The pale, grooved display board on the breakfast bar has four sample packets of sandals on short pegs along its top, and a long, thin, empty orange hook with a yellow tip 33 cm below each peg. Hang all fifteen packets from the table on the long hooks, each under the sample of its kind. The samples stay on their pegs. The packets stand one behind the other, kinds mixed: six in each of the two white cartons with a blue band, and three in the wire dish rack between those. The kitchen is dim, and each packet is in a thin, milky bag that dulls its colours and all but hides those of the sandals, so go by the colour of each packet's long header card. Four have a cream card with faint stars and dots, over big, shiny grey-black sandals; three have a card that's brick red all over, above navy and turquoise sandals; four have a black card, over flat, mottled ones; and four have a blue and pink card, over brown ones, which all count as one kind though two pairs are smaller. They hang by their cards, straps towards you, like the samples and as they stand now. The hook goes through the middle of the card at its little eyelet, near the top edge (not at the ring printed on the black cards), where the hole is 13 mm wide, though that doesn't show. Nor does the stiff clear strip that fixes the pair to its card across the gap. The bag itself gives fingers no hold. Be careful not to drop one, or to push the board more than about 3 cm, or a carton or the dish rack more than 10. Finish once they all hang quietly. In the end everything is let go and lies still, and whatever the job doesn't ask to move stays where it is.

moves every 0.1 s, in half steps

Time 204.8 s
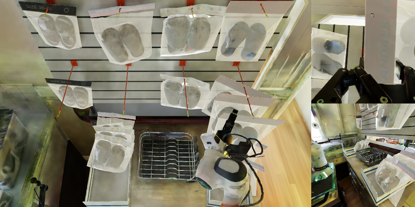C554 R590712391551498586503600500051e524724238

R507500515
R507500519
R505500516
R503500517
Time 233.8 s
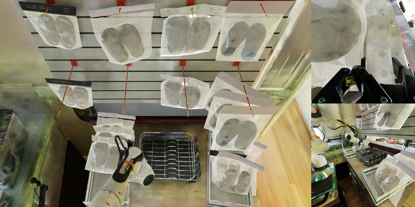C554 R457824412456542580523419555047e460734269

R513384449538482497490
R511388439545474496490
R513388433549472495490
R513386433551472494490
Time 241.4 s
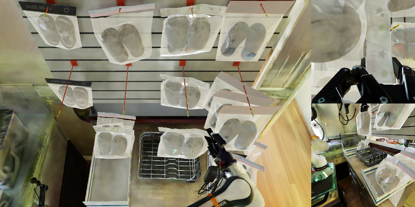C554 R559724375460500592500400500047e480723256

hold
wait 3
R505480508
R511462517
R514436529
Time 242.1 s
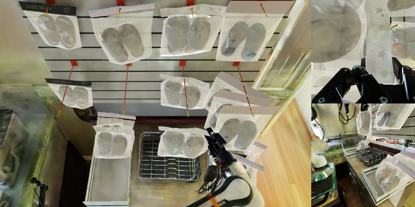C554 R559722376461500592500400500047e480723256

R518414540
R517428539
R518450536
R516472530
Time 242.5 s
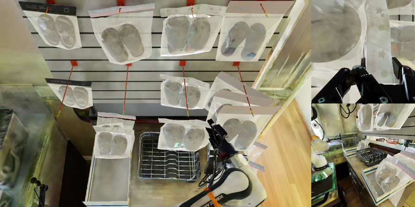C554 R559712380461500592499400500047e481723257

R515484528
R514488522
R513488518
R514490510
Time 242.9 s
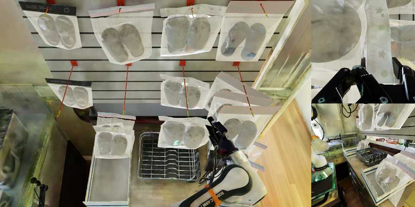C554 R559712382461500592499400500047e483722258

R514490508
R514492508
R514492508
R511494507
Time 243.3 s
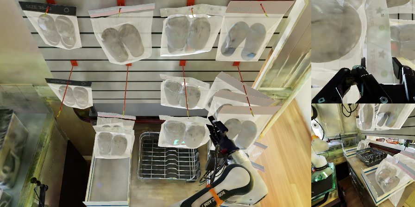C554 R560711383461500592500400500047e484722258

R508496505
R504500502
hold
R497504499
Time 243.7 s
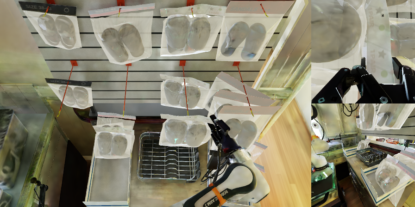C554 R561710383460499592501400499047e486721258

R496504498
R496504498
R496504498
R498504497
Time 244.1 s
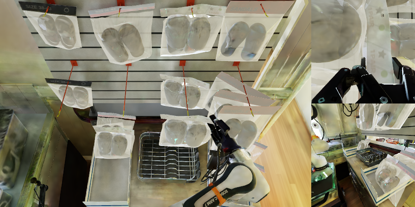C554 R561710384460500592500400500047e486721259

R498502497
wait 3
R497500502
R494500506
R491500513
R490498518
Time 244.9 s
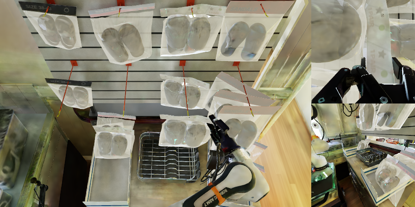C554 R560711384459500591500400500047e486722259

R493498516
R497496518
R500496519
R502496518
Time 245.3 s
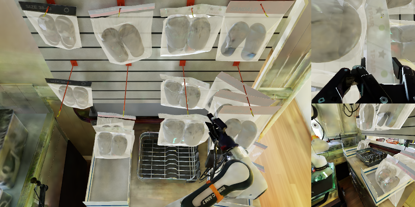C554 R559711386459501591499400501047e486722259

R506500520
R507502522
R508504521
R507502519
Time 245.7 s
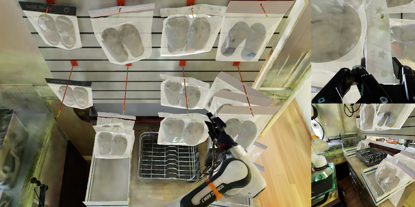C554 R559712387460502592500400502047e486722259

R507498515
R507496512
R507496512
R507496512
R506496510
